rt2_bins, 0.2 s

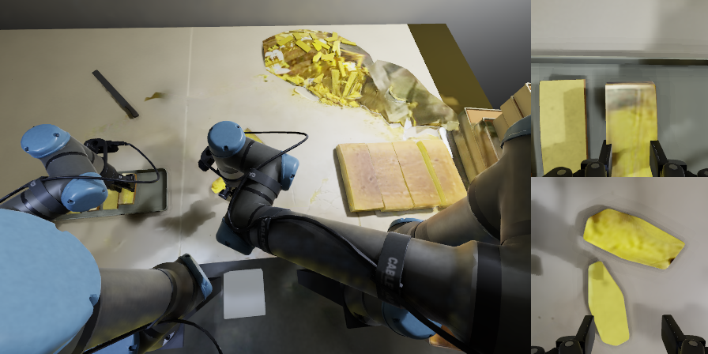R 361 64 79, 1 0 -100, 81 -59 1, 59. L 392 444 47, 0 0 -100, 4 -100 0, 34. Camera 130 20 765, 36 -7 -93, -8 -100 4

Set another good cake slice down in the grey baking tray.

0 121 133 114 130 130 132 82 128 129 128 128 128 129 255
